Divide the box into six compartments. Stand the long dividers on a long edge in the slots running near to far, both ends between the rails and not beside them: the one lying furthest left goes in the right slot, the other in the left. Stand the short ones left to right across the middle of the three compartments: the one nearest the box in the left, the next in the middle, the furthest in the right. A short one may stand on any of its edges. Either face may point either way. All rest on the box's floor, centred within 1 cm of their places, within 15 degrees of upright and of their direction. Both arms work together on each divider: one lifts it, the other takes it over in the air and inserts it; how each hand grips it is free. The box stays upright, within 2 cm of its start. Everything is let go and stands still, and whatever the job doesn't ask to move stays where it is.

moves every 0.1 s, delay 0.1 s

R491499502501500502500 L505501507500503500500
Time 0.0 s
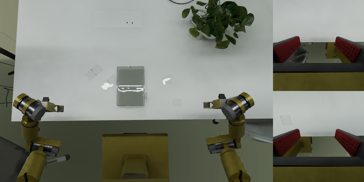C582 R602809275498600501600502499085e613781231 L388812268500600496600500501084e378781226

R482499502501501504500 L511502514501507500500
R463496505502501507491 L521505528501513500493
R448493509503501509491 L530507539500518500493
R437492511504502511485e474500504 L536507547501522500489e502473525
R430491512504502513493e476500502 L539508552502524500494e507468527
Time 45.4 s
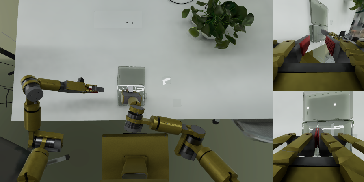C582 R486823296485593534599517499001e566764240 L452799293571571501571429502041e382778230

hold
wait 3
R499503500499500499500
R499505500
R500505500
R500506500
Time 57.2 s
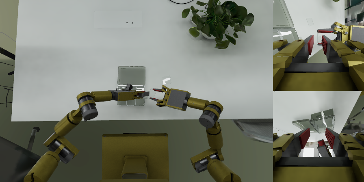C582 R520809290429566524468501405043e597797212 L512801290576563514565427478021e400782229

L502502500499500500500
L504504500
L509508501499499500495
L514511501499499500495e499497503
L511509501500500500494e495495506
L505507502
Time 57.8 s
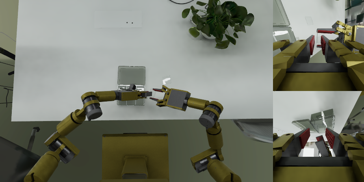C582 R520809290429566524468501405043e597797212 L516805291576563513564426480016e401781229

L503503500500500500483
L501501500500500500484
L500500500500500500494
hold
hold
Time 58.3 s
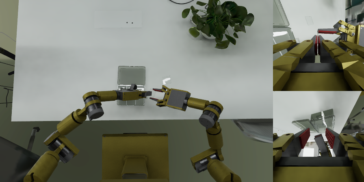C582 R520809290429566524468501405043e597797212 L517806291576563514565427479001e401781230

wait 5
R500500500500500501514
R500500500500500500509
R500500500500500500506
hold
hold
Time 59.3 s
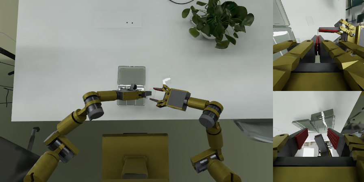C582 R520809290429566524468501405052e598797212 L517806291576563514565427480001e401780230

hold
R501499500500500500509
R502498499500500500509
R508493497500501500507 L496500500502504502499
R513488496 L492500500503508504499e490482516
R524492493499497492500e519489517 L483499501507516509499e488466528
R534498490498494485500e523482529 L475499501510523514499
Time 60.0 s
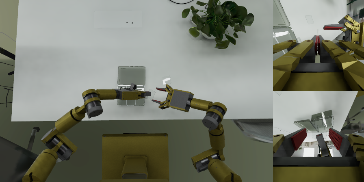C582 R525806289430568523469501405059e599796214 L515806290574566508565430471001e399775234

R542513491496490474500 L471497502512527516499
R545527490495486465500 L470495502513530517499
R546529491495485462500 L469495502513530518499
R546530491494486462500 L469495502513530518499
R536532493496489471500e490484518 L469496502513530518499
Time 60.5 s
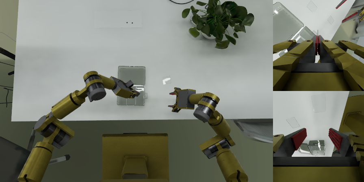C582 R548817283475597505492503400059e606782232 L499806290549587491553462424001e402751248

R525534495497492479500e491497504 L470496502514530518499
R511529496498496490500 L469496501514531518499e522482501
R502522499 L469496501513531518499e521492498
R501512499 L479507500509522512499
R502503499 L485517500507515507499
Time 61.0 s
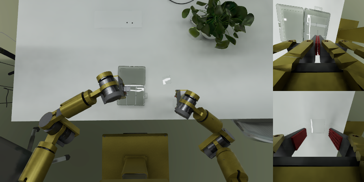C582 R556831281499600501502501400059e604779235 L482805290514599496508495400001e411739251

L490521500503508501499e495527494
L496520500500501496499e493532492
L500513498499499497500
L499504499
hold
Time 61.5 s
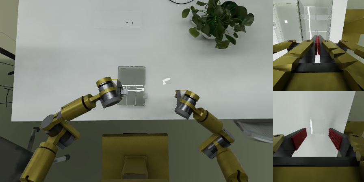C582 R557831281499600501502501400059e605780235 L478813290512599498498498400001e409748249

hold
L502502503501501498499
L504504507501501497499
L501507505501500498499
L499507501500500498499
L499505499
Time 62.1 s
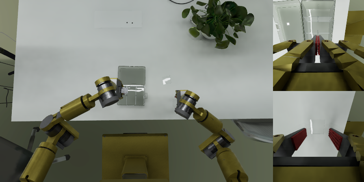C582 R557831281499600501502501400059e605780235 L480815292516599500497500400001e408749249

Le502505498
Le503504498
hold
hold
hold
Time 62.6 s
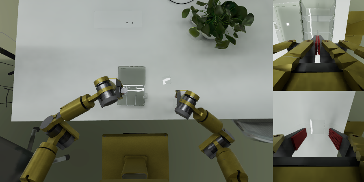C582 R557831281499600501502501400059e605780235 L479816291517599500498500400001e408751248

L500501500
L499502500
L499502500
L500502500
L500503500
L500502500500500499499
L500502500
L501502500
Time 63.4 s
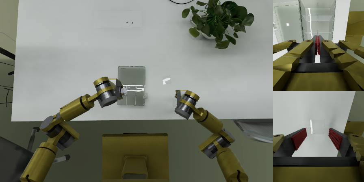C582 R557831281499600501502501400059e605780235 L479817291517598500497500400001e407752248

L502502500500500499499
L502502500
L501502500500500499499
L501502500
L501502500500500498499
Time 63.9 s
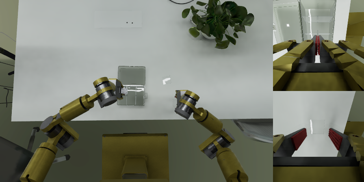C582 R557831281499600501502501400059e605780235 L480818291519598500497500400001e407753247

L501502500
L500502500
L499502500500500499499
L499503500500500498499
L499503500500500498499
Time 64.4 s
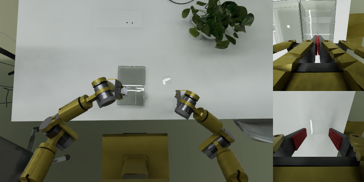C582 R557831281499600501502501400059e605780235 L481819291521598500497500400001e405755247

L499502500500500498499
L498502500
L498503500500500498499
L499503500
L499503499499500498499
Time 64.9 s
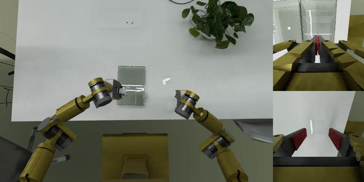C582 R557831281499600501502501400059e605780235 L480820292525597500497501400001e402757246

L499502500500500497499
L498502500
L498502500500500498499
L499502500
L498503500499500498499
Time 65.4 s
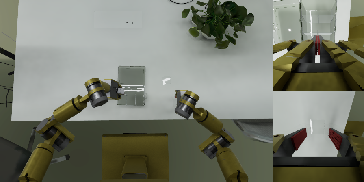C582 R557831281499600501502501400059e605780235 L479821292529596500497501400001e400760245

L499502500
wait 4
L500501499
L501501499
L501502499
L501501499
L500502499
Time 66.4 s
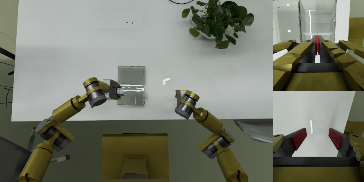C582 R557831281499600501502501400059e605780235 L479822292530595499497500400001e399761244

L500502500
L500502500
L500503500500499499499
L500503500
L499503499
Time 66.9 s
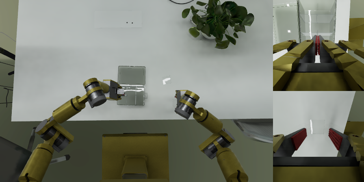C582 R557831281499600501502501400059e605780235 L480823291531595499497500400001e398762244

L499502500
L499502500500500499499
hold
hold
hold
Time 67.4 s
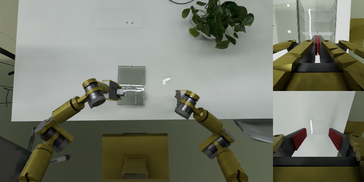C582 R557831281499600501502501400059e605780235 L479824291532595499498500400001e397763243

hold
L500505501500501499499
L499511502500501497499
L498511501500500497499
L498510500
L499507500500500499499
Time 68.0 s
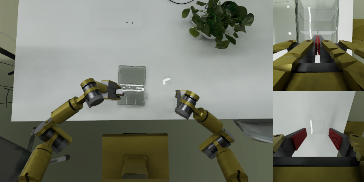C582 R557831281499600501502501400059e605780235 L479827292535594499497500400001e395765242

L499505500
L499503500
hold
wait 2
L500500500500500499514
L500500500500500499512
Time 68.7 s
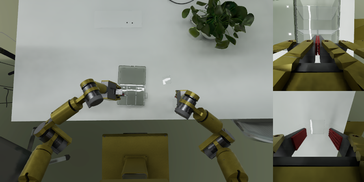C582 R557831281499600501502501400059e605780235 L479829292536593499497501400001e395766241

L500500499500500500510
hold
hold
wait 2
R502504501 L500500500500500500510
R504508502500501499500 L500500500500500500510
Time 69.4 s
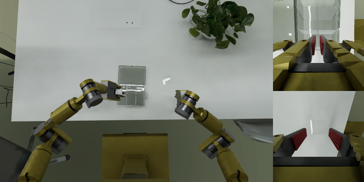C582 R557832281499600501502501400059e605780235 L479829292537593500497501400011e394766241

R505513501 L497492500500500500508
R504517501 L494485500
R502513500 L494470501500499500500
R501508499 L496457501499499499500
R500504500 L508462502492486493500
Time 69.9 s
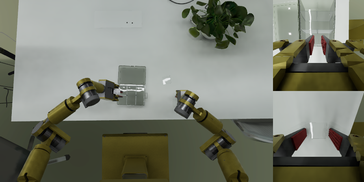C582 R558838282500600501501501400059e606781233 L476820291536593499497500400018e393764242

L517472501485472487500
L520478499482469486500
L520479498482470486500
L521479498483470485500
L521479499482470485500
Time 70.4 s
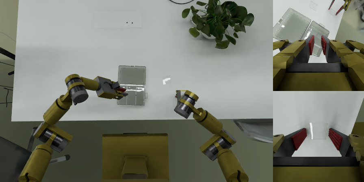C582 R559838282500600501501501400059e607781233 L485805291558582498542468415018e394768240

L521479499482470486500
L521479499483470486500
L519482498484472487500
L517484498485475488500
L513488498490483491500e500513487
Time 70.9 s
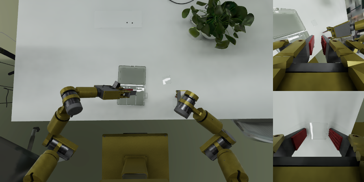C582 R559838282500600501501501400059e607781233 L496794291574566512565433464018e399781229

L508493498494490494500e492506494
L502498499498495498500
hold
hold
hold
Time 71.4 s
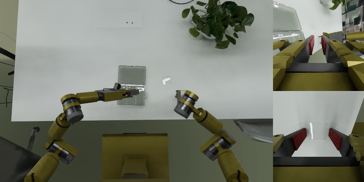C582 R559838282500600501501501400059e607781233 L499791291577561519564426478018e399785226

hold
R500500500500500500495
R500500500500500500495
R500500500500500500495
hold
hold
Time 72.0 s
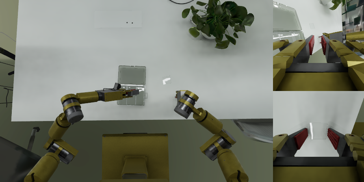C582 R559838282500600501501501400054e607782233 L499791291577561519564426478018e399785226

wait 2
R500503500
R500503500
R500502499
R500502500
R500502500500500500495
R501501500500500500495
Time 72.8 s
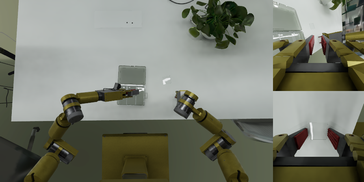C582 R558839282500600501501501400053e607782233 L499791291577561519564426478018e399785226

R501501500500500500495
R501502498499501500495
R500499499499501500495
R501500498499501500495
R501498499500500500495
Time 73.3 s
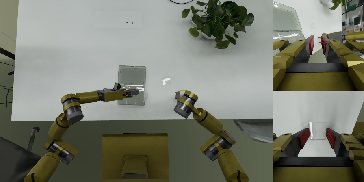C582 R558839282500600500501500400045e607782233 L499791291577561519564426478018e399785226

R500499499500500500495
R500500500500500500495
R500500500500500500495
R500500500500500500495
R500500500500500500495
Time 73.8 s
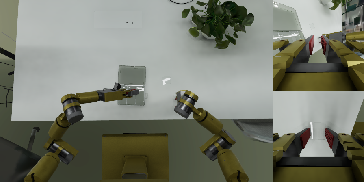C582 R559839281500600500501500400041e607782233 L499791291577561519564426478018e399785226

R500499500500500504509
R500499500500500509500
R501500499500500510500
R502500499500501510500
R502500500500501506500
